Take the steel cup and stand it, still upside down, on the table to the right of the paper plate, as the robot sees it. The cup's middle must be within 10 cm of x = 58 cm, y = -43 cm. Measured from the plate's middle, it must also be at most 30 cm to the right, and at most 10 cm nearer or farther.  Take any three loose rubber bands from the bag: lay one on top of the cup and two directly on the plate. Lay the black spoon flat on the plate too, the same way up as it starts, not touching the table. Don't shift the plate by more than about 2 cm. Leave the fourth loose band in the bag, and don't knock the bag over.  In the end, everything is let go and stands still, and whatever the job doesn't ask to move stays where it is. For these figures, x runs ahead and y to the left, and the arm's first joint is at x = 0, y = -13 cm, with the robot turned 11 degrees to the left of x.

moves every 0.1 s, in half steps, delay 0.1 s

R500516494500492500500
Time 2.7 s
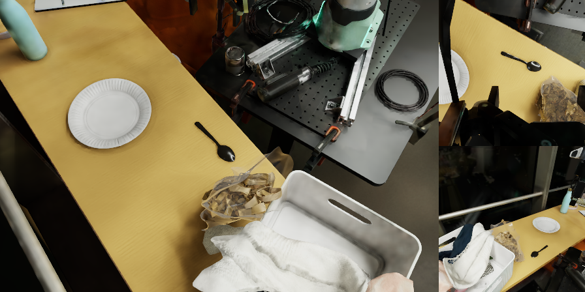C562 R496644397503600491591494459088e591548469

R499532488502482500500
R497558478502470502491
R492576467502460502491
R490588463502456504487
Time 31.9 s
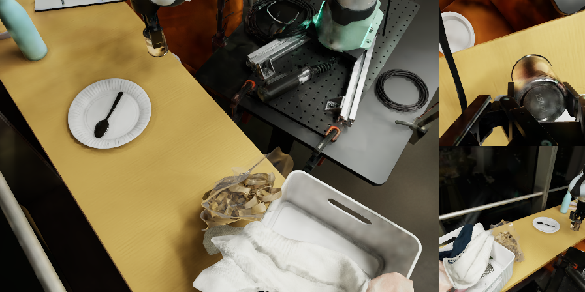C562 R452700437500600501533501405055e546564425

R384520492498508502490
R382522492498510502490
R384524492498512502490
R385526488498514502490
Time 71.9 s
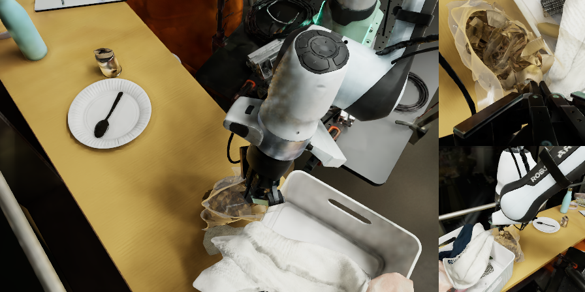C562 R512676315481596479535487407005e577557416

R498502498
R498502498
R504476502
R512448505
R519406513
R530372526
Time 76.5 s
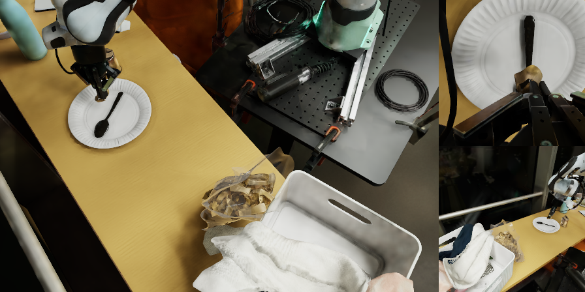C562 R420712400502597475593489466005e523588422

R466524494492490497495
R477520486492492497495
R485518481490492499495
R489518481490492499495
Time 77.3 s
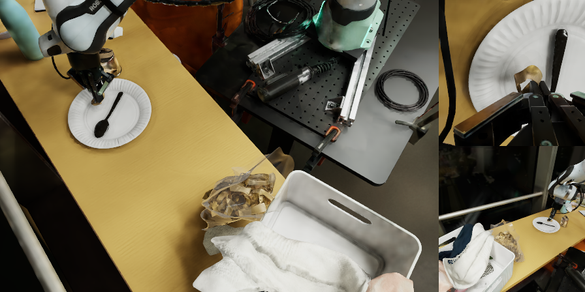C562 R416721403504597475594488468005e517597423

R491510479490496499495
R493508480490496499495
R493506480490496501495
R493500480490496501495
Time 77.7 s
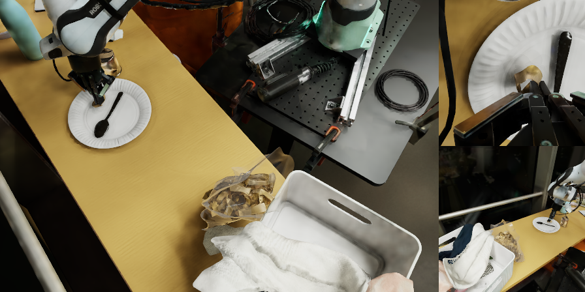C562 R417723403504597475594487468005e516598423

R491496479490496501495
R489494479490496501495
R491494481490496501495
R491494481490496501495
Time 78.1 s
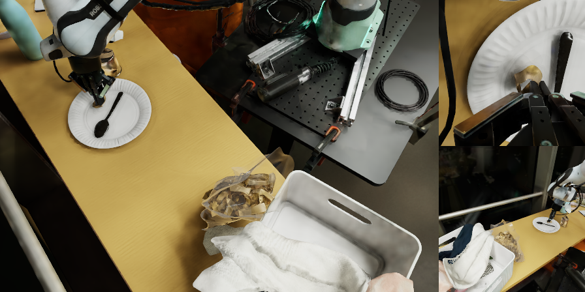C562 R416723402504597475594488468005e516599423

R493496484492496501495
R497496490494498500496
R500498494
R502500496
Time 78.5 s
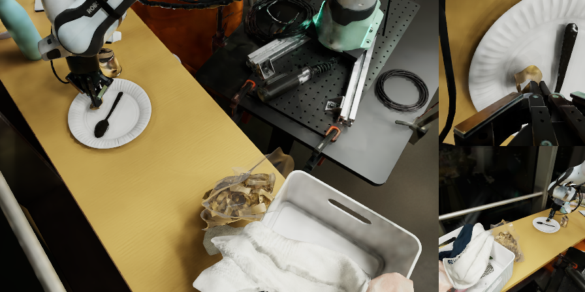C562 R415723401504596472595487470005e516599424

R504500498
hold
hold
hold
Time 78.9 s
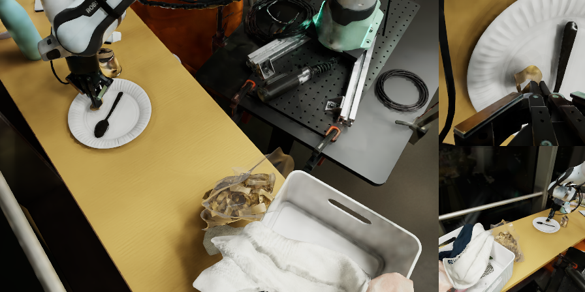C562 R415723400504596471595487470005e516599424

hold
hold
R500498500500500500514
R500498500500500500513
R500498500500500500512
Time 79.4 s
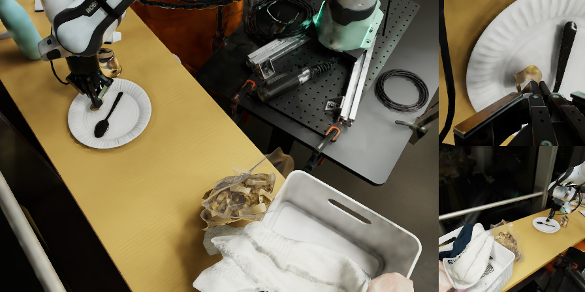C562 R415723400505596471595487470009e516599424

R500496500
R502468500
R502440500
R525406484502510502500
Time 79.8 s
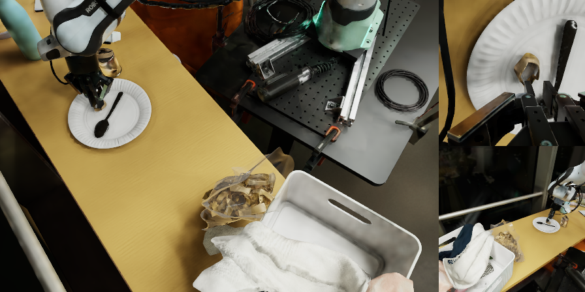C562 R415721400504595471595487471018e517597424

R552378469504520504500
R589374452506532504500
R618378438510540507500
R605418459510532507500
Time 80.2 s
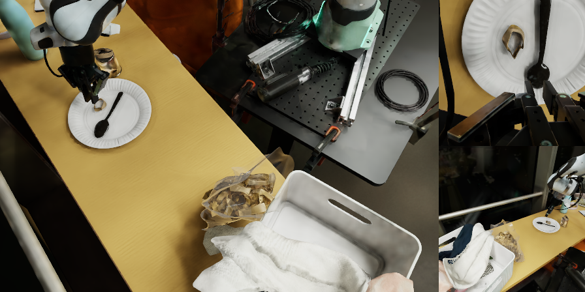C562 R418705392499595470591489461018e524587422

R615426461510534507500
R616426468510538507500
R623416464511544509500
R631404453511546509500
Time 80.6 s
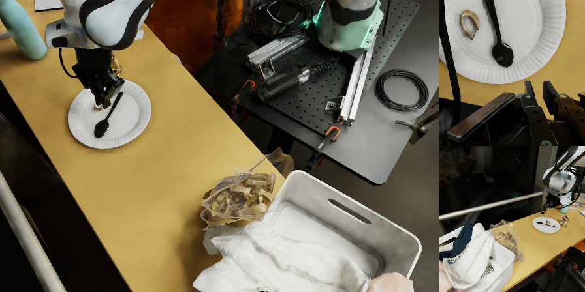C562 R431694382491596474583493445018e538573418

R632406451511546509500
R625414454507542509500
R613430463505538508500
R600442473505536508500
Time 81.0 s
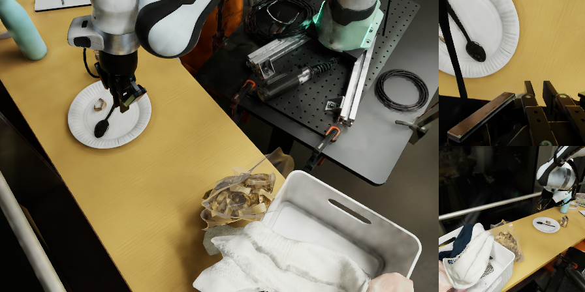C562 R447681371483597482571499430018e554563418

R590450476505534508500
R586454474505534508500
R586456468504532506500
R587458464504532506500
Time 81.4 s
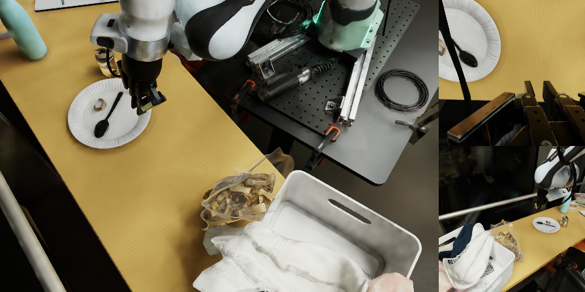C562 R457674365478597489559505419018e563557421

R587460462502530506500
R589464462502530504500
R591468462502528502500
R591470462504528500500
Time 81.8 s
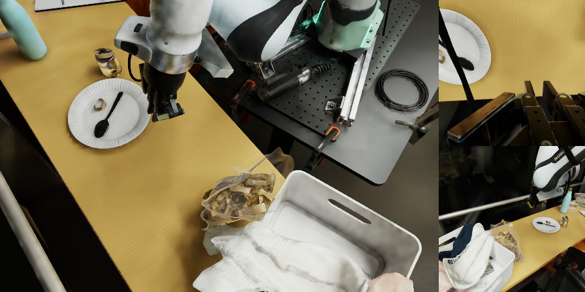C562 R468668356473596495546509412018e569554424

R591472462504528500500
R589472462504528500500
R583472457504528502500
R581472457506528502500
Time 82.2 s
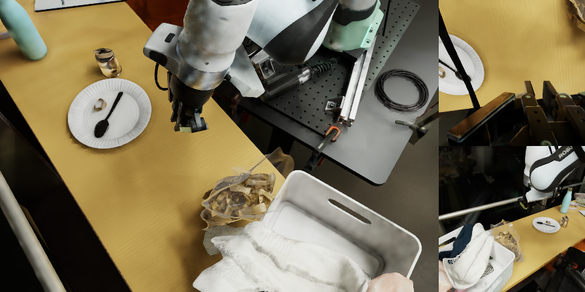C562 R481664349472596501534510406018e573553427

R579476455506528504500
R577478453508528505500
R577484451508528505504
R575486451510530505500
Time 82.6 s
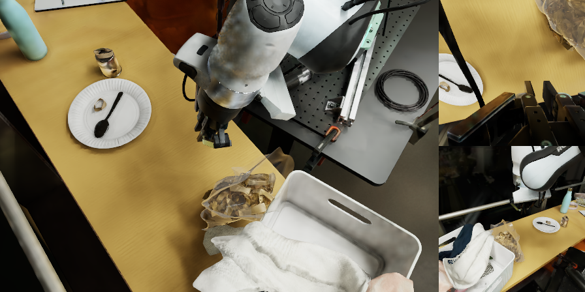C562 R491661342473596506523512403018e575552426

R571494451510532507500
R570500446512534507500
R570512444514540505500
R570520442514544505500
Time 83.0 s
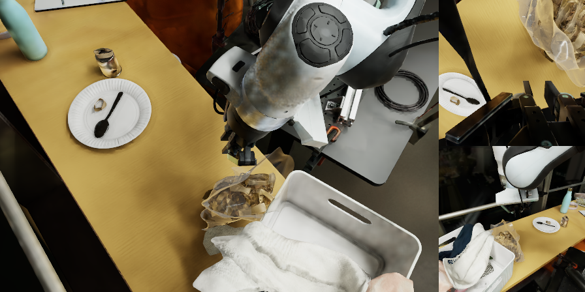C562 R505659334475596515506517402022e579555420

R562538446512536505500
R551550453510526507500
R534544468508516507500
R517546483506510504500
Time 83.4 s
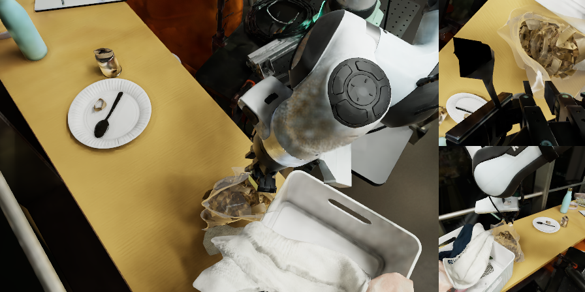C562 R513664327477595522493521402022e583558412

R509542493504506502500
R504540498
R504536498
R500534496
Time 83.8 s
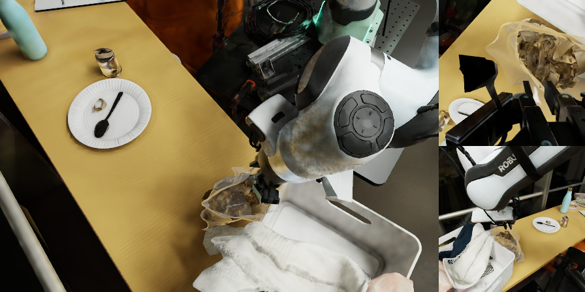C562 R515670327476594526491524403022e585562407

R498532496
R496530496496504502500
R498530498496502502500
R498530498494502502500
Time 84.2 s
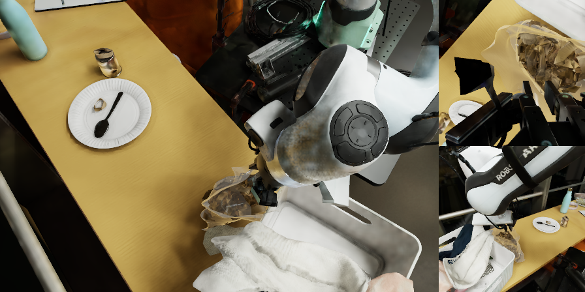C562 R515673327476594526490525404022e585563405

R498530500494502502500
R500526500
R502520500
R504516498
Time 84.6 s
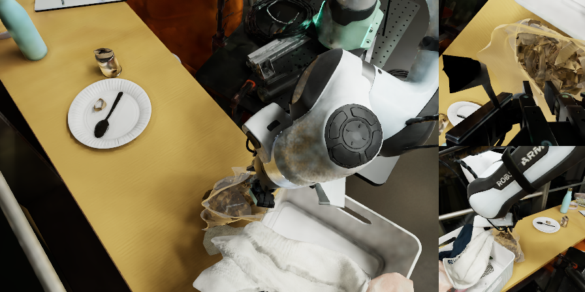C562 R514675327476594526490524403022e585563404

R506514496
R506512496
R504510500
R504506502
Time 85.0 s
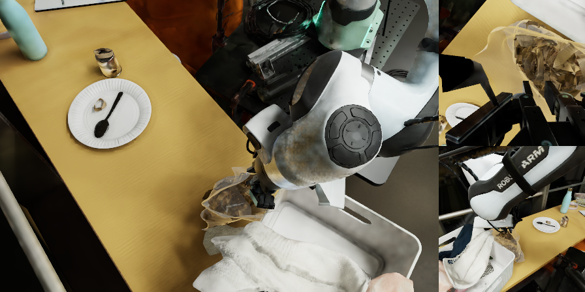C562 R514677326476594525489523403022e585564404

hold
hold
hold
R502496500
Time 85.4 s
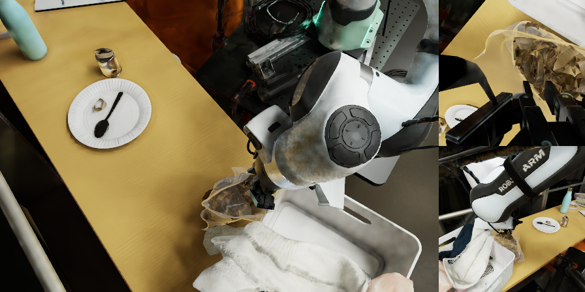C562 R514677326476594524489522403022e585564404

R502496500
R502496500
R502496500
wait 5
R500508502
R500516500
R500522498
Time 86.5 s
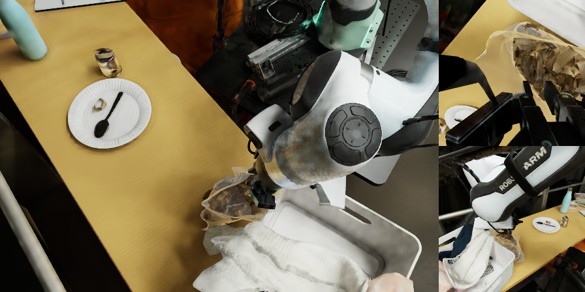C562 R515677327476594524489522403022e585563405

R498528494
R496530494
R495530492
R493524491
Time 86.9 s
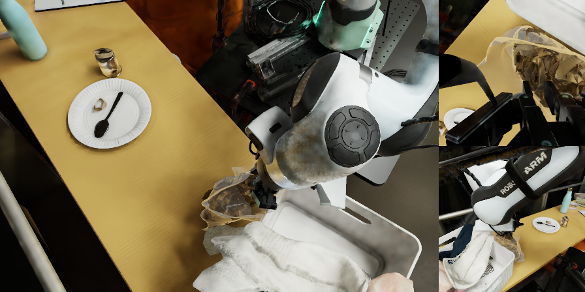C562 R516680327477594524489522403022e585563404

R493520491
R493516491
R493514489
R493514489
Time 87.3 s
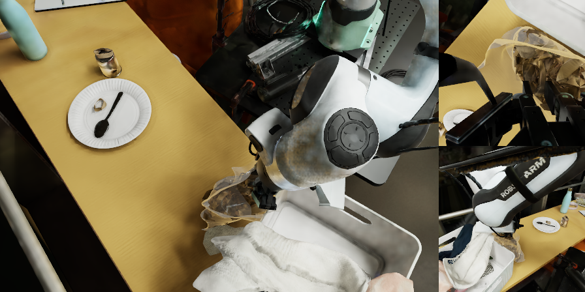C562 R515681327477594524489522403022e585564404

R493512489
R493512491502502502479
R493508491502500502479
R494504494502500502481
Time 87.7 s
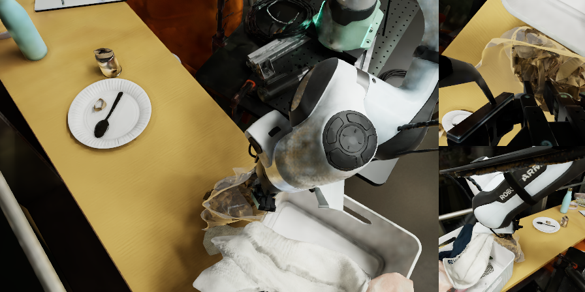C562 R515682326476594524489521403012e585565403

R496504498502500502489
R498502502502500500490
R498502502502500500490
R498502502
R498502502
R498502502
R498502502
R498492502
R498484502
R498476502
R500470502
R500468502
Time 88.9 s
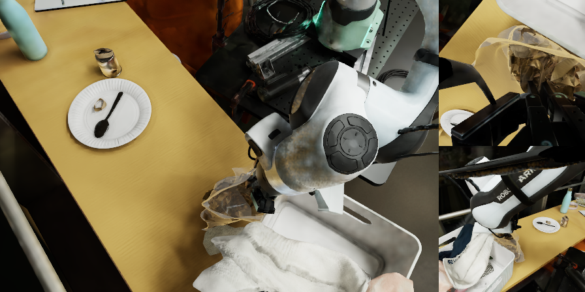C562 R515681325476594523489521403010e585565402

R502468506
R501472508
R501474510
R503476510
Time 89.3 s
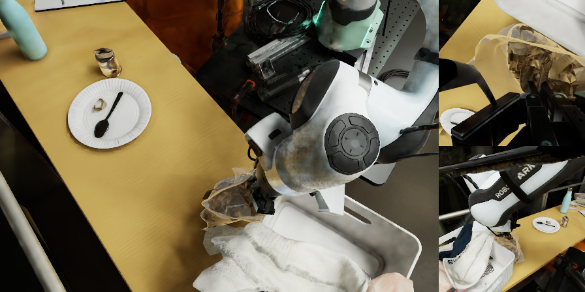C562 R515680324476594523489521403010e585565402

R503476510
R503476510
R503476510
R503478510
R503482508
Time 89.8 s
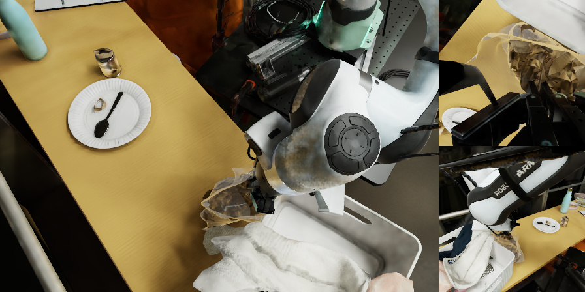C562 R515679325476594524488522403009e585565403

R503488508
R502494506
R500500506
R500504504
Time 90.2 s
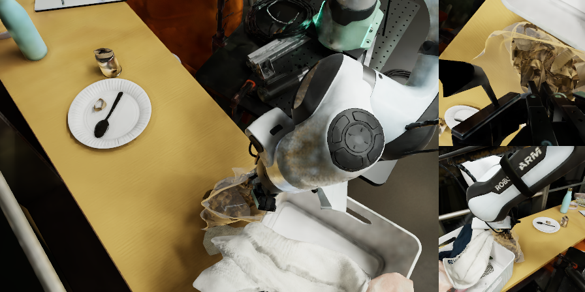C562 R515677325476594524489522403009e585564404

R502506504
R502504504
hold
hold
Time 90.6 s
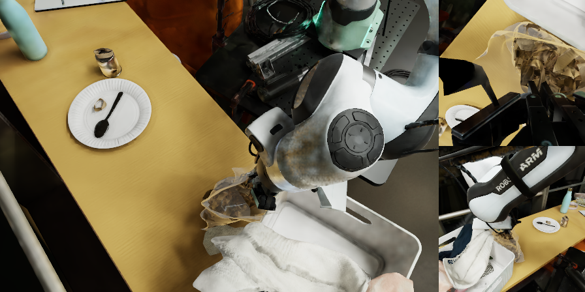C562 R515677326476594525489523403009e585564404

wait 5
R498502496
R498502496
R503476492
R507450486
R513406481
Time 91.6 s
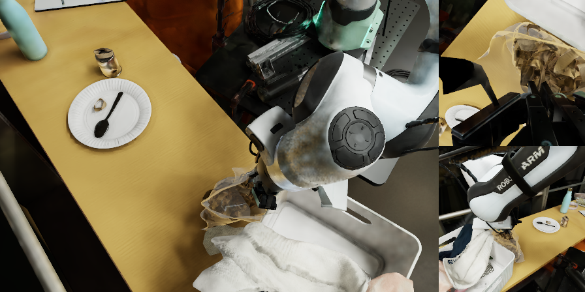C562 R515676326476594524489522403009e585563405

R517368479
R494390500500494498491
R468426522498486496491
R447480547498482494491
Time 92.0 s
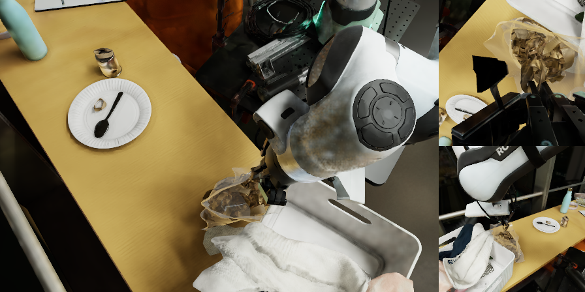C562 R515660323475595520493519402009e584559410

R438520560501480492491
R436540560499478492491
R436548556497478492491
R438546552497478492491
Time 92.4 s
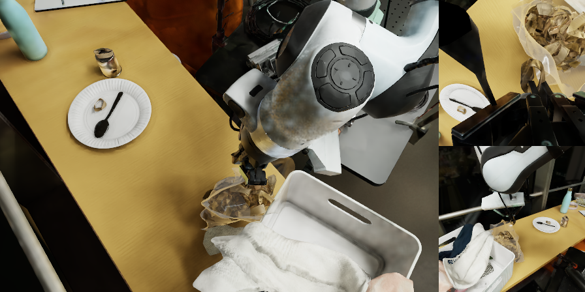C562 R506662331476595518503520402009e581557415

R441542550495478492491
R441540550495478492491
R441540550495478492491
R441540548495478492491
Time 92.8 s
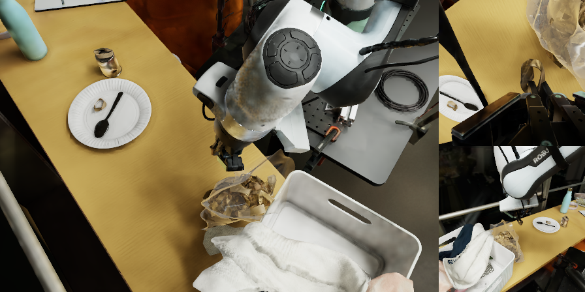C562 R496669339477596515514518403009e577556417

R441542546493478489491
R441542544493478489491
R439544544495480490491
R437544542495480490491
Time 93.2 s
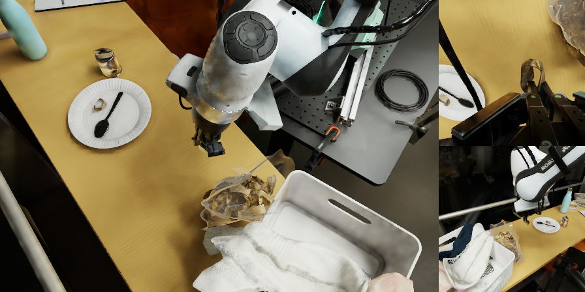C562 R487675348479597510527516405009e573556418

R435548540495480490491
R431552540497480492491
R429554539497480492491
R427558537499480492491
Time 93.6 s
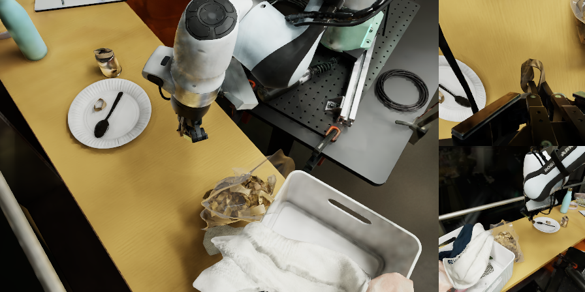C562 R477681357483598506539512409009e568557418

R427558537499480492491
R425558537498480494491
R422556535498480494491
R420556533498480494491
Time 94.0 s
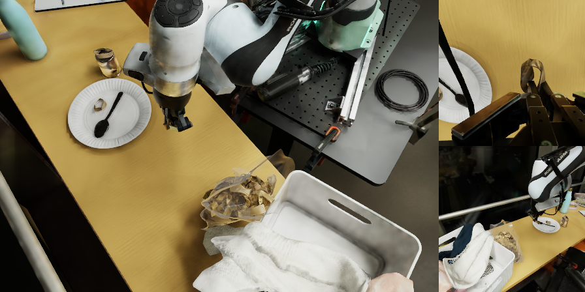C562 R469688365486599503549510414009e562560416

R418556533499480492491
R416558533499478492491
R416560533499478492491
R416562533499478492491
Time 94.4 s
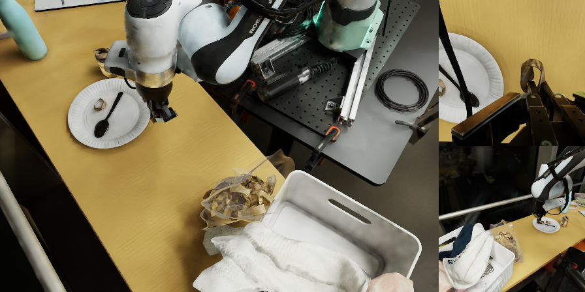C562 R459694373489599502559508420009e555564415

R418564533499478490491
R418566531499476488491
R420568531499474486491
R424570531499472484491
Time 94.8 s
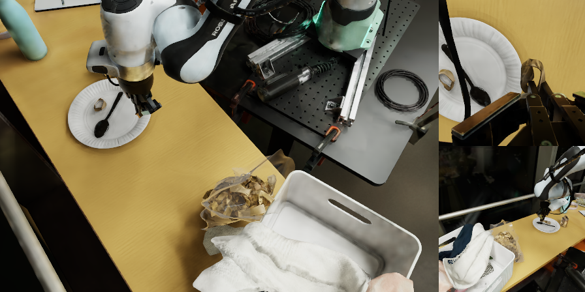C562 R449700381492600501570506428009e546569415

R426572529499470484491
R428574527497480486491
R432574524497488488491
R447564513497496490491
